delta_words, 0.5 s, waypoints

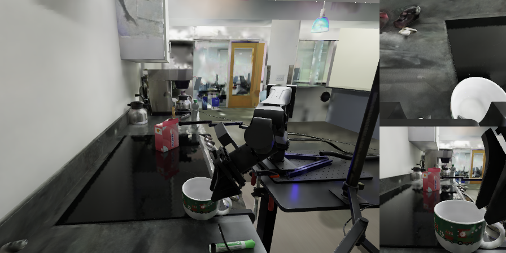R 68 315 428, -81 59 2, 3 0 100, 42. Camera 441, 0 29 96, 100 0 0

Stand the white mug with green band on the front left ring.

R left 14 up 4 away 15 cw 4 tipleft 1 close 1
